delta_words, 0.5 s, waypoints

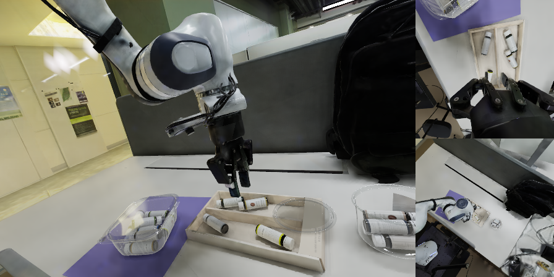R 22 226 404, 2 100 -5, 64 2 77, 36. Camera 341, -6 24 97, 97 22 0

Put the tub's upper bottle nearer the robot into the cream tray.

R right 196 up 3 near 78 tipnear 1 ccw 18 tipleft 3 close 8
